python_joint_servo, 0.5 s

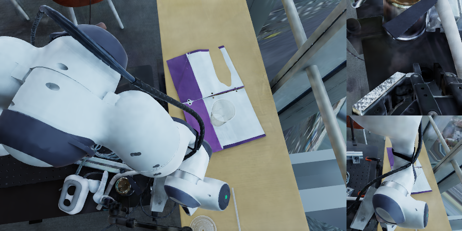R joints -17 35 -11 -125 -1 119 -16, 290 -196 21, -63 21 -75, 24 97 7, 24. Camera 371 -241 913, 3 32 -95, 100 -10 0
arm.servo_j([-0.299, 0.616, -0.200, -2.185, -0.017, 2.084, -0.276])
arm.gripper.move(0.024)

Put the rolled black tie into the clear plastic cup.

arm.servo_j([-0.047, 0.393, -0.261, -2.317, -0.222, 2.148, 0.018])
arm.gripper.move(0.000)
